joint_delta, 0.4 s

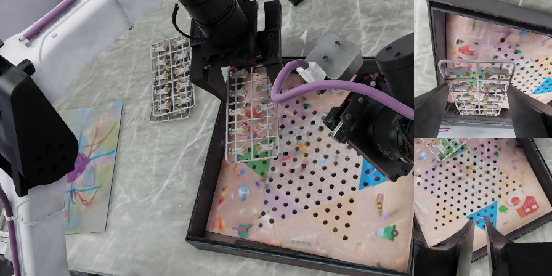R joints 31 76 42 -7 -24 -21, 272 -79 117, 39 70 -60, 88 -48 3, 16. L joints -28 131 119 -77 -1 -37, 365 93 85, 2 0 -100, 17 -99 0, 76. Camera 2 -200 718, 36 44 -82, 21 -90 -39

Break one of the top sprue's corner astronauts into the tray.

R568688582617358410499 L465538495534508588459
